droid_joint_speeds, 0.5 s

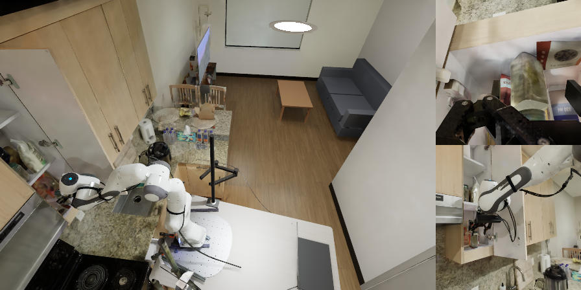R joints -1 -4 13 -115 -18 145 32, 665 106 748, 58 -8 -81, 14 99 0, 74. Camera -386 570 1858, 17 -70 -69, -97 -23 0

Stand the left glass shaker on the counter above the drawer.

[0.01, 0.25, -0.02, 0.26, -0.05, -0.05, 0.03, 0.11]
